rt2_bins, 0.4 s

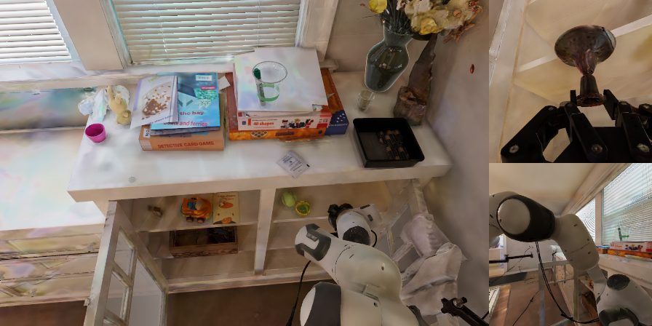R 619 -540 124, 52 -45 -72, 67 74 2, 41. Camera 229 1 1135, 56 -21 -80, -33 -94 1

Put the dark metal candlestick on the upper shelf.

0 146 117 119 127 127 128 252
